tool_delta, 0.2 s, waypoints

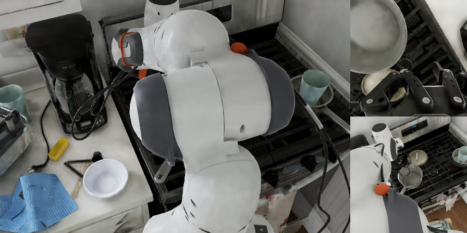R -58 773 791, -7 99 13, -96 -11 27, 45. Camera 969, -1 76 66, 100 1 0

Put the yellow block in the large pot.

R534526501494496507501
